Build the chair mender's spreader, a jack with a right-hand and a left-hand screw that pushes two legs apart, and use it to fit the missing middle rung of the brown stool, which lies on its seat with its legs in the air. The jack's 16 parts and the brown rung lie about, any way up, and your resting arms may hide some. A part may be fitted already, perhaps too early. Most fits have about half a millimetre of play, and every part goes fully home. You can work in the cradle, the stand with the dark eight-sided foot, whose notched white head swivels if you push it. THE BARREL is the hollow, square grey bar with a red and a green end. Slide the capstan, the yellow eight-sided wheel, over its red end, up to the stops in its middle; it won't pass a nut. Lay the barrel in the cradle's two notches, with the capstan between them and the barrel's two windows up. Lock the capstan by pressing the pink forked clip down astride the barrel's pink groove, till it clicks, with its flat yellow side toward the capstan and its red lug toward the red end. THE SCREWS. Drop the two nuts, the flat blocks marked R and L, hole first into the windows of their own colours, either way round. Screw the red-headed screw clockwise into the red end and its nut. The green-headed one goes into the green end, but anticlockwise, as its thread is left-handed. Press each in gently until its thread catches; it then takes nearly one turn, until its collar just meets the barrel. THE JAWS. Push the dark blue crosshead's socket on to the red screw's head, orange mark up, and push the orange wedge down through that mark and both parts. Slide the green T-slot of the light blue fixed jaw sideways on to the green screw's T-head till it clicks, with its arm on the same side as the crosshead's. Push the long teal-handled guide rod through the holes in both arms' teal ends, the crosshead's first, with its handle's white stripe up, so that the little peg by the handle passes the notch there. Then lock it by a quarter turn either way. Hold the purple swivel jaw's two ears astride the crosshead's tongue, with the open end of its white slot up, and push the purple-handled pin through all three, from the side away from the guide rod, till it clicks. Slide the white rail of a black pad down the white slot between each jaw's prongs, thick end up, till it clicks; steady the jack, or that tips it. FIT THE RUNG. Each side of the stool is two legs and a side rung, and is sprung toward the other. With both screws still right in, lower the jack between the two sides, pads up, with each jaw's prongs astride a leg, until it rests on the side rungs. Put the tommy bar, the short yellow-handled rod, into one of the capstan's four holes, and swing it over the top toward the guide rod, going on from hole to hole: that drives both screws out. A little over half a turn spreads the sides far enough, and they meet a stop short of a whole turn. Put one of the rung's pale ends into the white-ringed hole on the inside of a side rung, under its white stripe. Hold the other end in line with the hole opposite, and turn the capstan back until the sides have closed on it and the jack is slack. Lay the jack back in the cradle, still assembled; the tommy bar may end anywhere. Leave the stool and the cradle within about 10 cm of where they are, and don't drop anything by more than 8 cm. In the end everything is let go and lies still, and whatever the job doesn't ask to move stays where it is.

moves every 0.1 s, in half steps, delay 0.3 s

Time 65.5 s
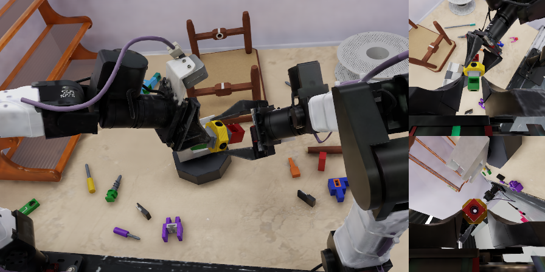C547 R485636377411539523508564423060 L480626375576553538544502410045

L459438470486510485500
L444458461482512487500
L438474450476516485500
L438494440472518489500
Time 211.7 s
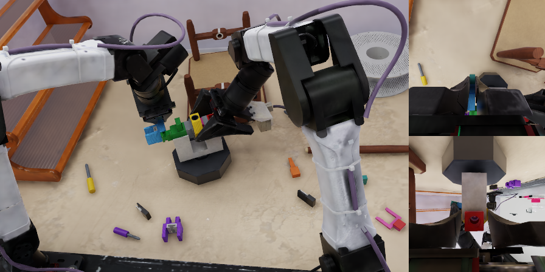C547 R472649394437576484525500403060 L449650411485582556597500525014

R505510497 L496502509
R505510497 L496502509
R505510497 L497502508
R505510497 L499502508
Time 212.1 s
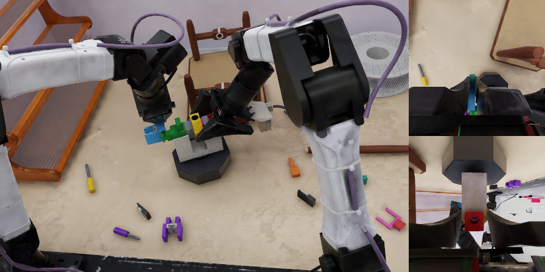C547 R472649394437576484525500403060 L449650411486582555597501524014

R505510497 L499502506
R505510497 L501502506
R505510497 L501502506
R505510497 L499502506
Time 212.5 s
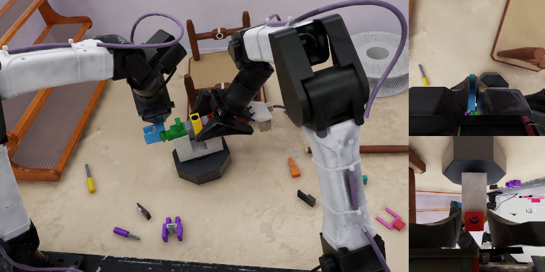C547 R472649394437576484525500403060 L449650411486582555597501523014

R505510497 L499502506
R505510497 L499502504
R505510497
R505510497
R505510497
R505510497
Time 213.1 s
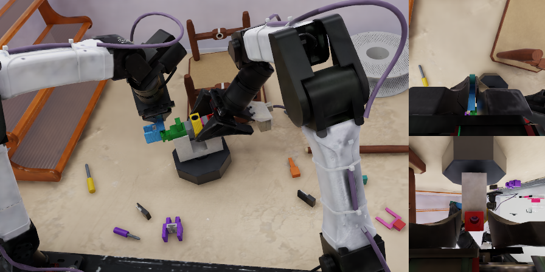C547 R472649394437576484525500403060 L449650412485581556597501524014

R505510497
R505510497
R505510497 L505498497
R505510497 L507496495
R505510497 L507496493
R505510497 L509496494
R505510497 L509494494498502498490
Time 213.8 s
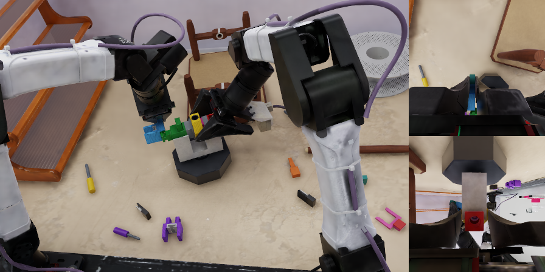C547 R472649394437576484525500403060 L449650412485581556597502524014

R505510497 L507494493
R505510497 L510492492
R505510497 L510492490
R505510497 L510492492
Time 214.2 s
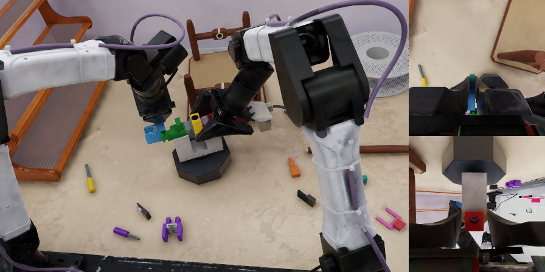C547 R472649394437576484525500403060 L449650412484581556597501525014

R505510497 L510492492
R505510497 L510492492
R505510497 L510492490
R505510497 L508494489
R505510497 L508494491
R505510497 L503498492
R505510497 L501498494
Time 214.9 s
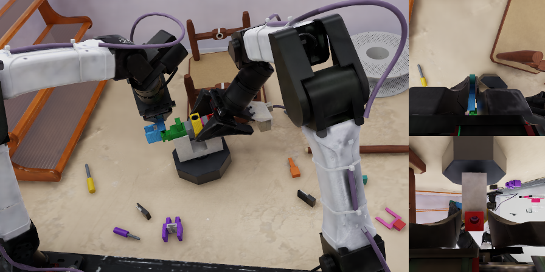C547 R472649394437576484525500403060 L449650412485581556597501525014

R505510497 L501500496
R505510497
R505510497
R505510497
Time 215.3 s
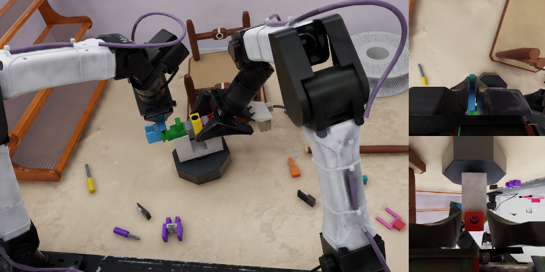C547 R472649394437576484525500403060 L450649411485581556597501525014

R505510497
R505510497 L503500496
R505510497 L503498494
R505510497 L505498493
R505510497 L506498491
R504510499 L506498489
R505510497 L506498489
R505510497 L506496487
R505510497 L507496485
R505510497 L507496485
R505510497 L507498485
R504510499 L507498485
R505510497 L507498485
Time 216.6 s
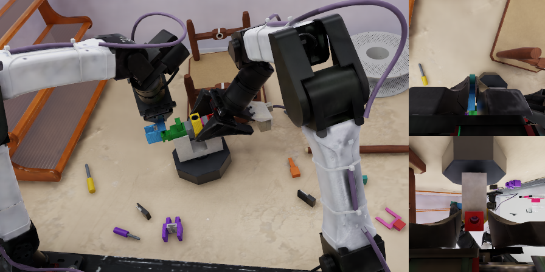C547 R472649394437576484525500403060 L449649411484581556597501525014

R505510497 L507498485
R504510499 L506498487
R505510497 L500500500500500500490
R505510497
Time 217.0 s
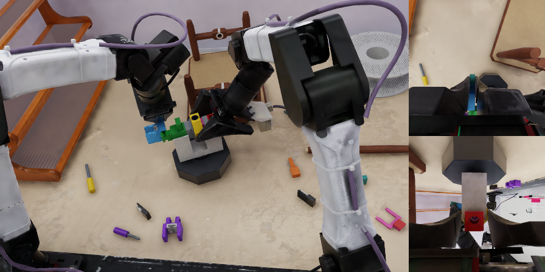C547 R472649394437576484525500403060 L449649411483581557597502525014

R504510499
R505510497
R505510497 L497502504
R505510497 L496504509
R505510497 L496504513
R504510499 L496504513
R505510497 L496504513
R504510499 L496504513
R505510497 L496504513
R505510497 L496504513
R504510499 L498502512
R505510497 L498502512
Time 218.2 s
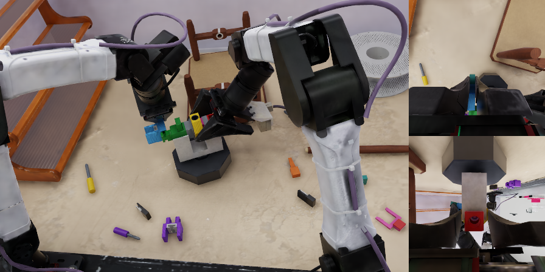C547 R472649394437576484525500403060 L449649411484581556597502526014

R505510497 L498502510
R505510497 L499502508
R505510497 L497502506
R505510497 L495502505
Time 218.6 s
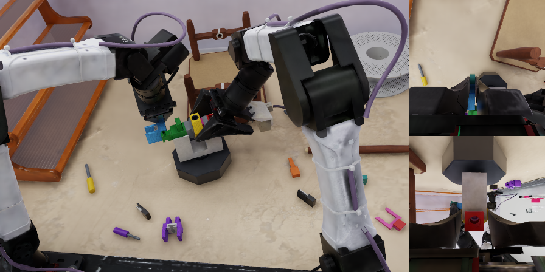C547 R472649394437576484525500403060 L450649411485582556597501524014

R505510497 L495502505
R505510497 L495502505
R504510499 L493500503
R504510499 L495496503
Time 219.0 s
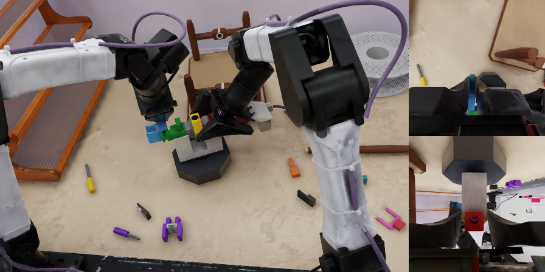C547 R472649394437576484525500403060 L450649412486582556597500524014

R505510497 L495496503
R505510497 L495496503
R505510497 L498496502
R505510497
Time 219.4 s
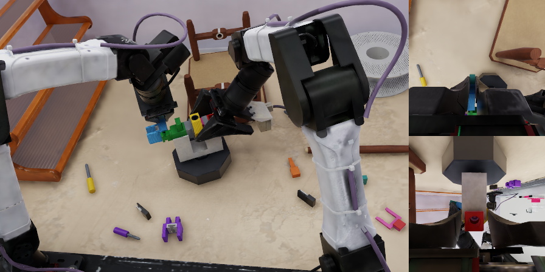C547 R472649394437576484525500403060 L450650412485581556597501524014

R504510499
R505510497
R505510497 L503498496
R505510497 L505498493498500500490
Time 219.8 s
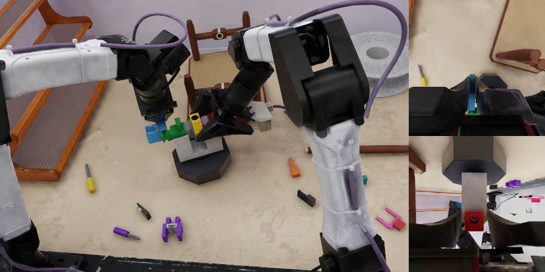C547 R472649394437576484525500403060 L450650412484581557597502525014

R504510499 L506498491
R505510497 L504498491496500497490
R505510497 L502500488
R504510499 L501502486494500499490
R505510497 L501502486494500499490
R505510497 L500502488494500497490
R505510497 L502502488494500497490
R505510497 L502502488494500497490
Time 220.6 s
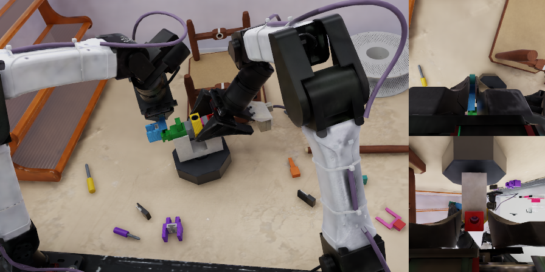C547 R472649394437576484525500403060 L450649412484581557597501525014

R505510497 L504502487494500497490
R505510497 L504502489494500497490
R505510497 L504500491
R505510497 L503500494
R505510497 L503498496
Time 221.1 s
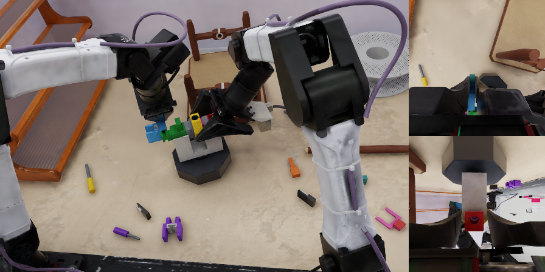C547 R472649394437576484525500403060 L450649412484581556597502525014

R505510497 L502498498
R505510497 L502498498
R505510497 L502498498
R505510497 L502498498
R505510497 L502498498
R505510497 L502498498
R505510497 L502498498
R505510497
R504510499
R505510497
R504510499
R505510497
R505510497
R505510497
R505510497
R505510497 L502496498
R504510499 L503496496
R505510497 L503496494
R505510497 L503494492
R505510497 L504494491
R505510497 L506494489
R505510497 L506494487
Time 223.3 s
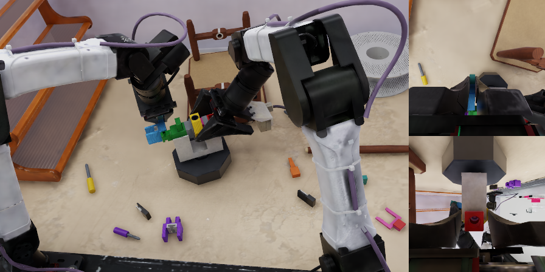C547 R472649394437576484525500403060 L450650411484582555597502525014

R505510497 L506492487
R505510497 L506494487
R505510497 L508494487
R505510497 L508494487
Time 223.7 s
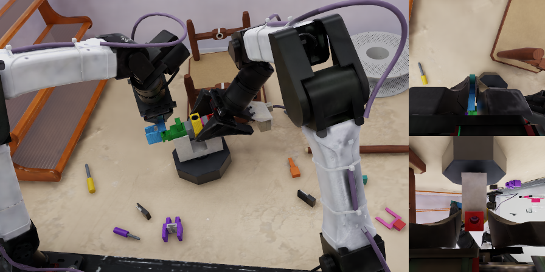C547 R472649394437576484525500403060 L449650411484582555596502526014

R504510499 L508494487
R505510497 L508494487
R505510497 L508494489
R505510497 L510494490
R505510497 L510494490
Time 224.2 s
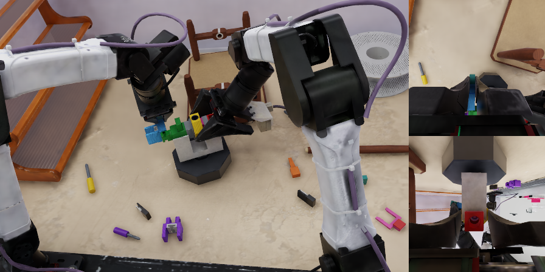C547 R472649394437576484525500403060 L449650411483582555596502527014

R505510497 L507496495
R504510499 L504498499
R505510497 L501498504500502498490
R504510499 L497502508
R505510497 L494504511498500502490
R505510497 L494504511
R504510499 L494502511
R505510497 L492504511
R505510497 L490508508
R505510497 L490508508
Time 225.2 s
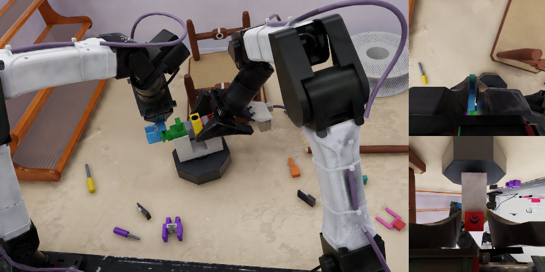C547 R472649394437576484525500403060 L450649411484582555596501527014

R504510499 L490508508
R504510499 L490508508
R505510497 L493506507
R505510497 L493506507
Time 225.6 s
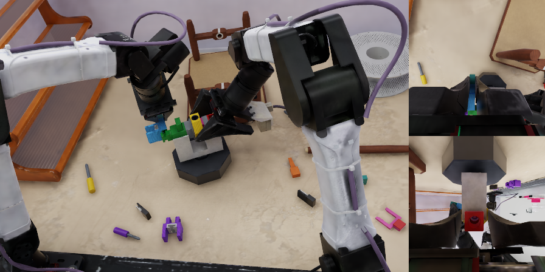C547 R472649394437576484525500403060 L450649411484582555596500527014

R505510497 L495506505
R505510497 L495508503
R505510497 L495508503
R505510497 L495508503
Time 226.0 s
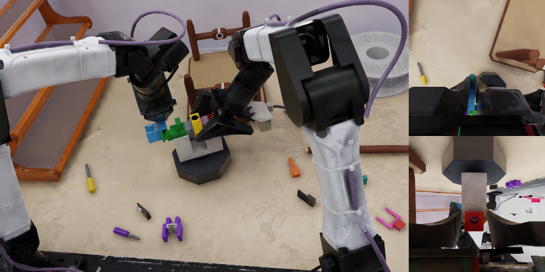C547 R472649394437576484525500403060 L450649411485582555597500526014

R505510497 L495508503
R504510499 L495506503
R505510497 L497504504
R505510497 L497502504
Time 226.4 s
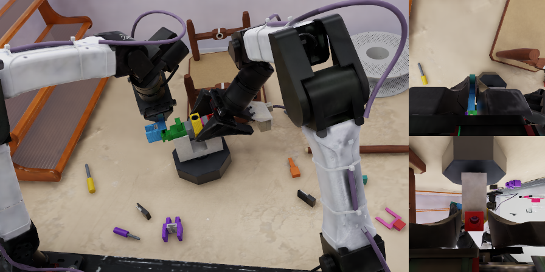C547 R472649394437576484525500403060 L450649411485583554597501525014

R505510497 L497500504
R505510497 L497498504
R504510499 L497498504
R505510497 L497498504
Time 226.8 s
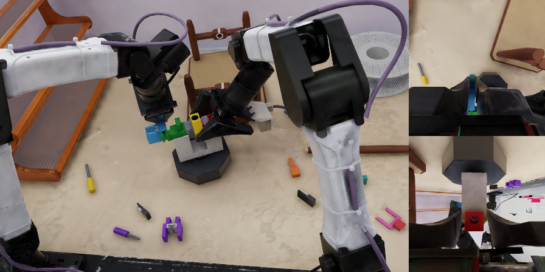C547 R472649394437576484525500403060 L450650411484583554597502525014

R505510497 L497498504
R505510497
R505510497
R505510497
R505510497
R505510497
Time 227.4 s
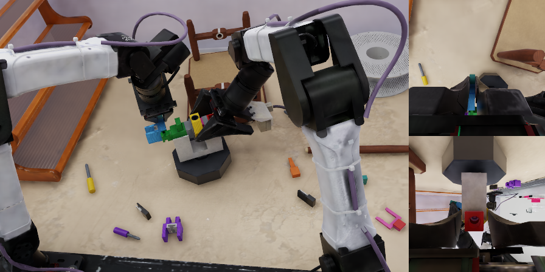C547 R472649394437576484525500403060 L449650412484582554597502526014

R504510499 L505498497
R504510499 L507498493502502498490
R505510497 L507496493
R505510497 L508496491
R505510497 L507496493
R505510497 L508496491
R504510499 L508496491
R505510497 L508496491
R505510497 L508496491
R505510497 L508496491
R504510499 L508496491
R505510497 L505496495
R505510497 L500496498
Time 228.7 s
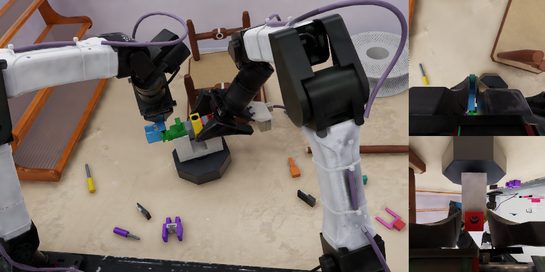C547 R472649394437576484525500403060 L449650412483582555597503526014

R505510497 L500496498
R505510497
R505510497
R505510497
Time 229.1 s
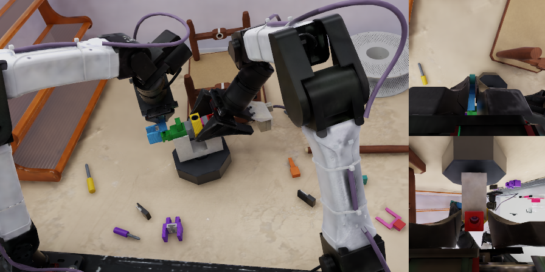C547 R472649394437576484525500403060 L450650411483582555597502525014

R505510497
R505510497
R504510499
R505510497
R505510497
R505510497
R505510497 L498498498498500498490
R505510497 L496500499
R504510499
R505510497 L496502497
R505510497 L498506498
R505510497 L498506498
R504510499 L498508498
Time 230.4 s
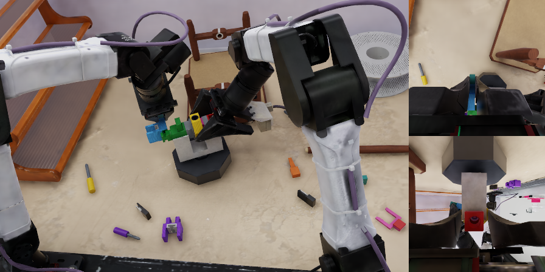C547 R472649394437576484525500403060 L450649411484581556597501526014

R505510497 L498506498
R505510497 L499506496
R505510497 L501506496
R504510499 L501506496
R504510499 L498506498
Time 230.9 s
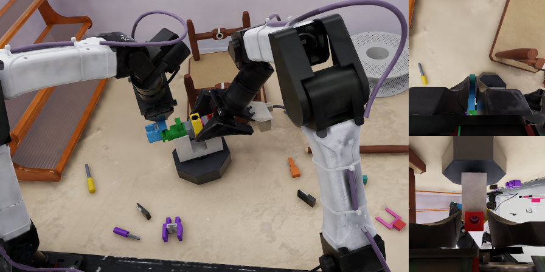C547 R472649394437576484525500403060 L450649411484581556597501526014

R505510497 L498506498
R505510497 L498506498
R504510499 L498504498
R505510497 L498504498
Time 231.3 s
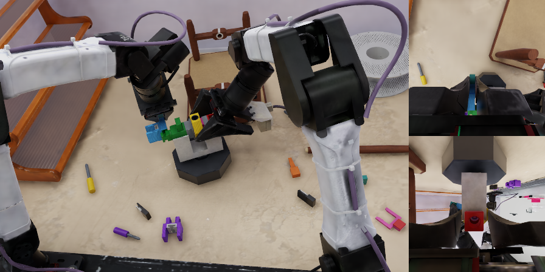C547 R472649394437576484525500403060 L450649411485582555597500526014

R505510497 L498504498
R505510497 L498504498
R505510497
R505510497
R504510499 L498504498
R505510497 L498504498
R505510497 L498504498
R504510499
R505510497
R505510497
R505510497
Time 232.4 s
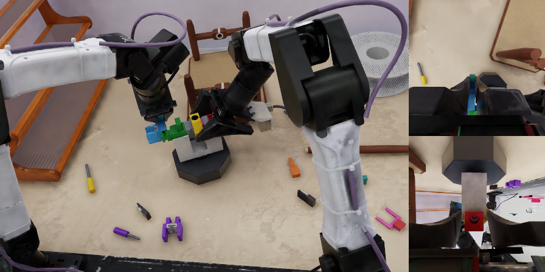C547 R472649394437576484525500403060 L450649411485582555597501526014

R505510497
R505510497
R505510497
R505510497 L503500496
R505510497 L505500493
R504510499 L505498493
R505510497 L508498491
R505510497 L508498489
R505510497 L508496489
R505510497 L508496487
R505510497 L511496486
R504510499 L511498486
R505510497 L511498486
R505510497 L511498486
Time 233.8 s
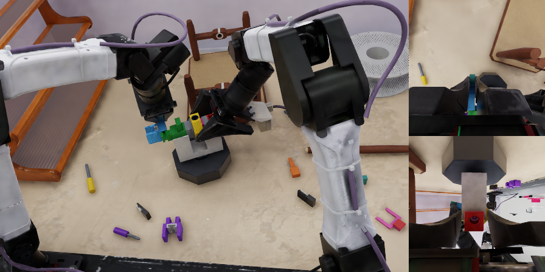C547 R472649394437576484525500403060 L450649411484581556597501526014

R504510499 L511498486
R505510497 L511498486
R505510497 L511498486
R505510497 L510500488
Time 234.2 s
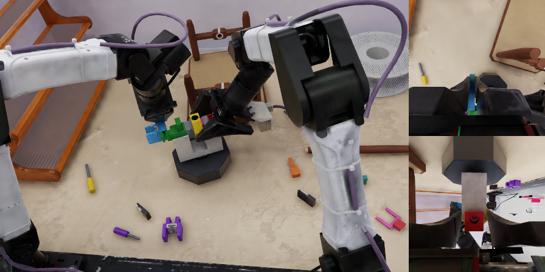C547 R472649394437576484525500403060 L450649411483581557596502526014

R505510497 L510500488494502497490
R505510497 L507500493
R505510497 L504502499496502497490
R505510497 L501502504
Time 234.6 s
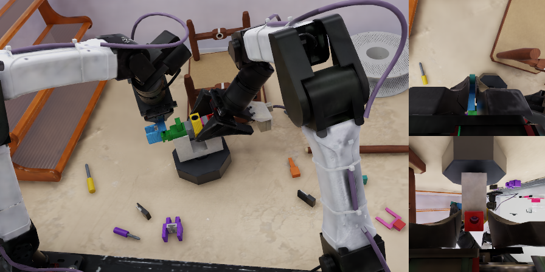C547 R472649394437576484525500403060 L450649411483580557596502527014

R505510497 L501502506
R505510497 L498502510498500498490
R505510497 L497504516
R505510497 L494504521500500500490
R505510497 L494504521
R505510497 L494504519
R505510497 L495504517
R505510497 L495504517
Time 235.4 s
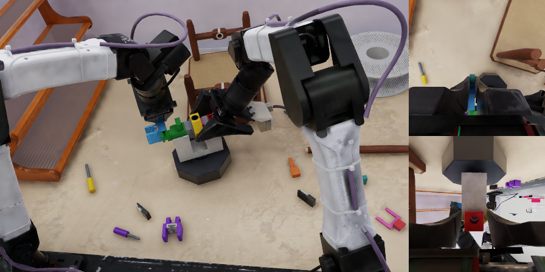C547 R472649394437576484525500403060 L449649411483581556596501527014

R505510497 L495502517
R505510497 L495504515
R505510497 L497504514
R505510497 L497502514
R505510497 L499498514
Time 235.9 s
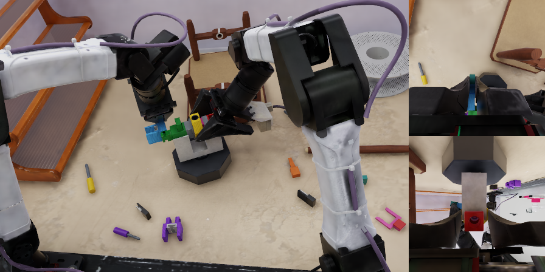C547 R472649394437576484525500403060 L449649411484581556596502526014

R505510497 L502494513506498499490
R505510497 L504492511507498497490
R505510497 L504490511507498497490
R505510497 L504490509507498497490
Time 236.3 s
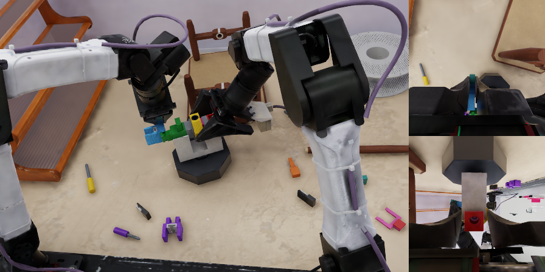C547 R472649394437576484525500403060 L449651411483582554597504525014

R505510497 L502492509
R505510497 L501492506
R505510497 L499494504
R505510497 L500494502
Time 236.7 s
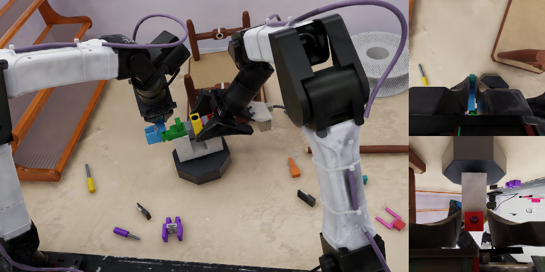C547 R472649394437576484525500403060 L449651412483582555597503525014

R505510497 L500496502
R505510497 L500496500
R505510497
R505510497
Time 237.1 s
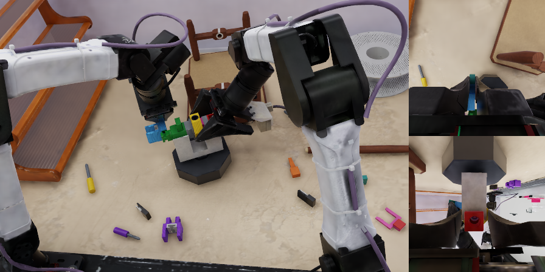C547 R472649394437576484525500403060 L449650413483581556597502526014

R505510497
R505510497
R505510497
R505510497
R504504501498500498490
R506498503500500500490
R506498503
R504498501
R502498500500500500518
R502498500500500500518
R502498500500500500516
R500492502
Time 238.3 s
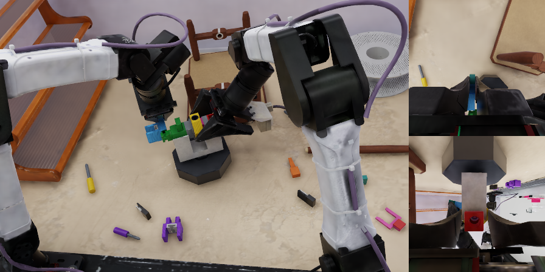C547 R472649394437576484525500403060 L449650413483581556597502526014

R497492504
R497492504
R497492504
R497492504
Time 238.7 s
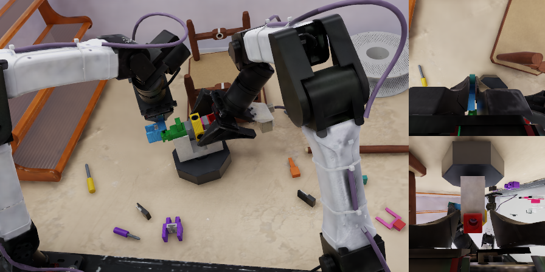C547 R473650394439577484525500403076 L449650413483581557597502526014

R497492504
R497492504
R497492504
R497492504
R497494504
R500496502
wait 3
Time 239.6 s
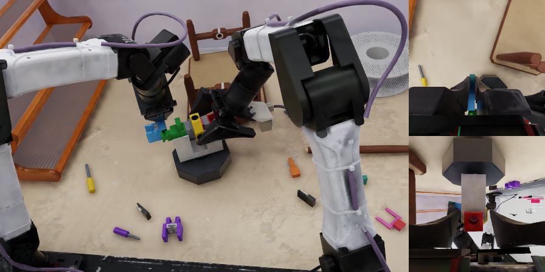C547 R473649394438577484525500403076 L449650413483581557597502526014

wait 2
R500484500
R500466498
R500450498
R501440496
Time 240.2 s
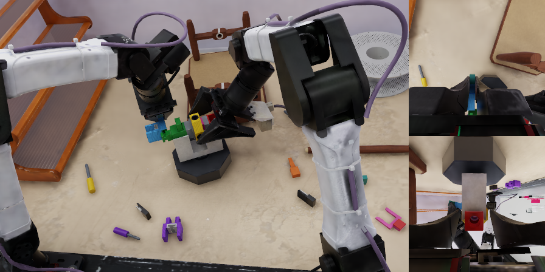C547 R473649394438577484525500403076 L449650413483581557597502526014

R542430495509496496500
R582418497518492489500
R597418481530486481500
R592418464541482475500
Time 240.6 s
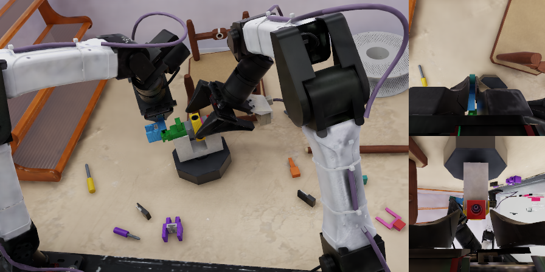C547 R473643395438577484525500403076 L449650413483581557597502526014

R566432441549474468480
R547446431551472467480
R539468432548472462485
R532484437546474462500
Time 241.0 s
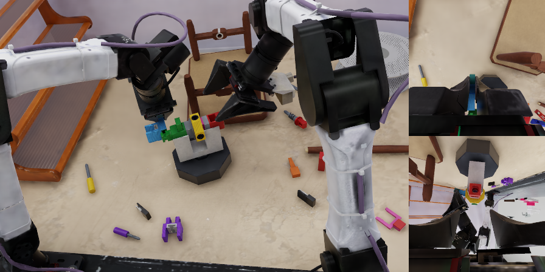C547 R485632396442581492528511405074 L449650413483581557597502526014

R524490445548474462500
R521494451550476462500
R520494459556478463500
R516492468557478464500
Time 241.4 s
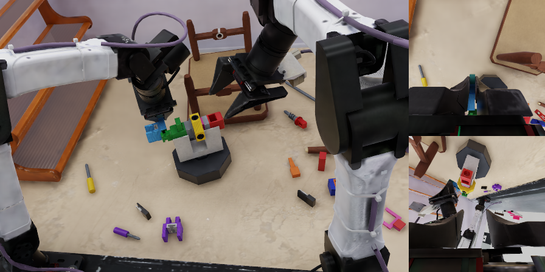C547 R490624385453588504542527413057 L449650413483581557597502526014

R513496474559480464500
R511496482559480464500
R508502487559482464500
R507500493561484465500
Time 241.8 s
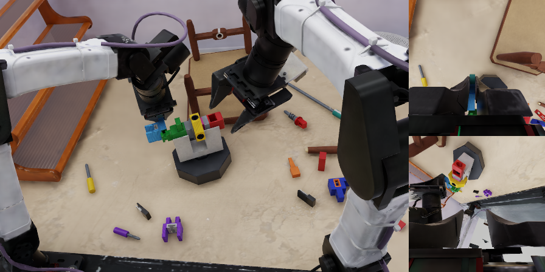C547 R491622375463591517557537426057 L449650413483581557597502526014

R504502499563484467500
R502500502563486467500
R500500510565488469500
R497500516567488470500
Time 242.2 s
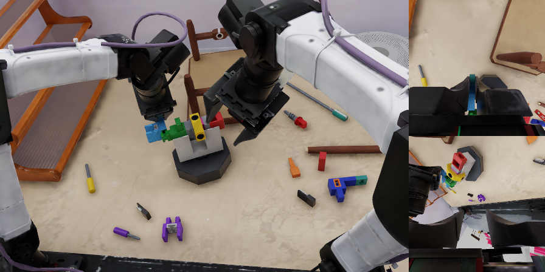C547 R490622368472590534571543444057 L449650413483581557597502526014

R494504521567490470500
R491502525568490472500
R486502530568490474500
R484504534570492474500
